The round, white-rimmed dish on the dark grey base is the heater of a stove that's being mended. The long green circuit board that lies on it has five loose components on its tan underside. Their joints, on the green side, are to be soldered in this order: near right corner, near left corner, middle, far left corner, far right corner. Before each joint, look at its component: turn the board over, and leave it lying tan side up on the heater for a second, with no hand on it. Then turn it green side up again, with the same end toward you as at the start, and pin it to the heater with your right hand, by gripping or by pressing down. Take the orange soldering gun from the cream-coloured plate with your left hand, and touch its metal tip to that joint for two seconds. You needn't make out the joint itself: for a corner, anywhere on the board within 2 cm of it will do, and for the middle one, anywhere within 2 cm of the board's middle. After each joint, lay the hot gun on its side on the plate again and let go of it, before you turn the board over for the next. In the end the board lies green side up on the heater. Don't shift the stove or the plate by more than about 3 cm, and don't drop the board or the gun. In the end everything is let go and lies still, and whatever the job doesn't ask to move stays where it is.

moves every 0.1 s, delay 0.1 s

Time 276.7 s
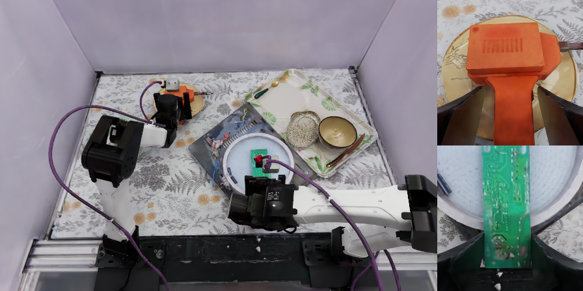C560 R529686318506569572600493498055 L456698414497534594600500503066

L501517498496501502490
L501511497496500501490
L500511497496500501490
L499511497496500501490
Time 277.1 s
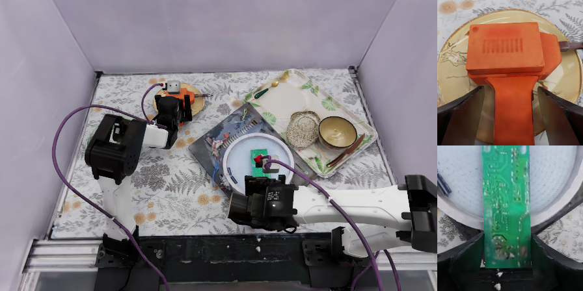C560 R529686318506569572600493498055 L456699414498533594600501502066

L498511497496500501490
L499511496496500501490
L500511496496500500490
L500510496496500500490
L499510496496500501490
L499510496496500501490
L499510496496500501490
L499510496496500501490
L499510496496500501490
L499509496496500501490
L499509496496500501490
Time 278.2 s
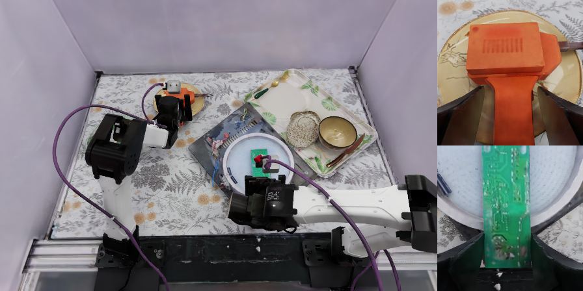C560 R529686318506569572600493498055 L456699414498533594600501502066

L499509495496500501490
L499509495496500501490
L499509495496500500490
L499509495496500500490
R500499499500500500531 L499509489496500501520
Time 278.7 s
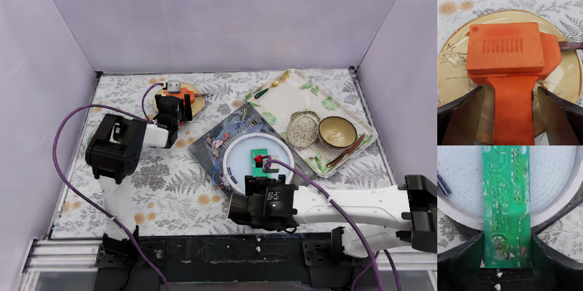C560 R529686318506569572600493498055 L456699415497533594600501502066

R500498499500500500531 L500509482495500501520
R500492499500500500527 L499506477495500501519
R500486498 L499501473496500500500
R500474497 L499489478497500501500
